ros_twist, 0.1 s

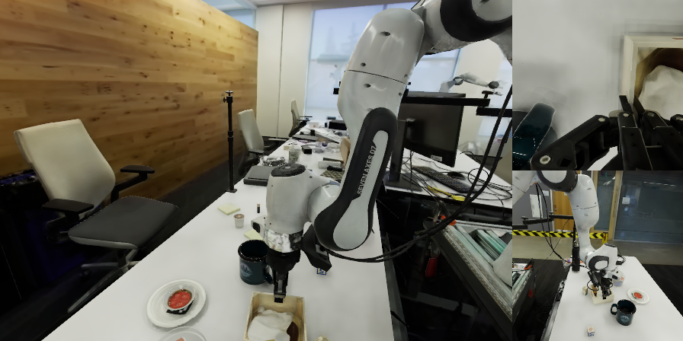R 536 71 55, 2 -1 -100, -13 99 -2, 5. Camera 474 556 564, 24 -91 -33, -97 -25 1

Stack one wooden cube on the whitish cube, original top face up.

twist: {linear: {x: 0.000, y: 0.000, z: 0.000}, angular: {x: -0.02, y: 0.05, z: -0.02}}
gripper: {position: 0.000}
